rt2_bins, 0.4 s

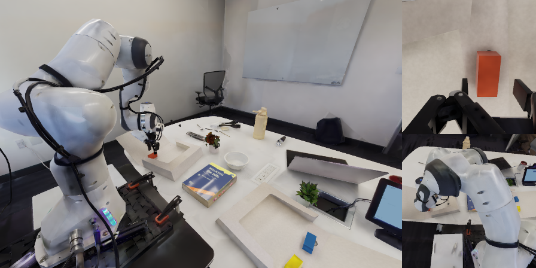R 406 440 60, -2 10 -100, -8 99 10, 59. Camera -16 -464 644, 63 64 -44, 70 -71 -2

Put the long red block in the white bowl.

0 126 130 110 129 129 132 84
